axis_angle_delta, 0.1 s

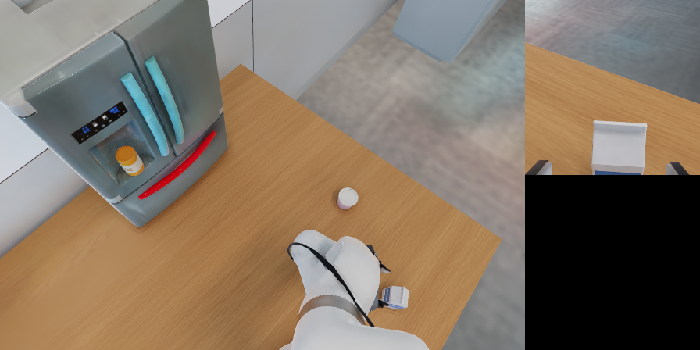R 11 -293 99, -66 -37 -66, -50 87 1, 72. Camera 158 -2 952, 29 -33 -90, -74 -68 1

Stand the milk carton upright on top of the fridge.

position: -1.0 0.1 0.0; rotation: -0.54 0.25 -0.80 1.9; gripper: 7.2
